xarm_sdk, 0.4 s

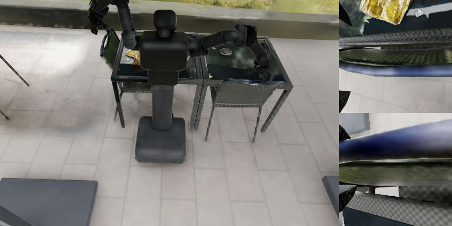R -18 -812 111, 4 -43 -90, 100 -4 7, 55. L 404 541 221, 32 -14 -94, -2 99 -15, 94. Camera -1376 -23 1299, 64 -2 -76, 1 -100 4
right.set_servo_cartesian([-17.6, -812.2, 111.0, 175.7, 25.5, 85.6])
right.set_gripper_position(492)
left.set_servo_cartesian([404.0, 541.0, 220.7, -170.9, 18.3, -175.8])
left.set_gripper_position(850)

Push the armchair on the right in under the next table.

right.set_servo_cartesian([16.3, -811.1, 110.9, 174.5, 25.1, 86.0])
right.set_gripper_position(481)
left.set_servo_cartesian([404.0, 540.9, 220.7, -170.8, 18.4, -175.7])
left.set_gripper_position(849)
